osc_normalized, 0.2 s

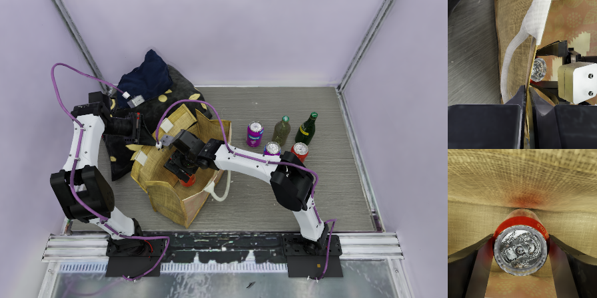R 255 147 101, 26 56 -78, 90 -43 0, 66. L 307 242 210, 27 -75 -60, -42 -66 63, 4. Camera -175 -2 971, 51 0 -86, 0 -100 0

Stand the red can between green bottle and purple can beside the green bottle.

[0.006, 0.000, 0.000, 0.000, -0.004, 0.006, 0.46, 0.000, 0.000, 0.000, 0.000, 0.000, 0.000, 1.00]
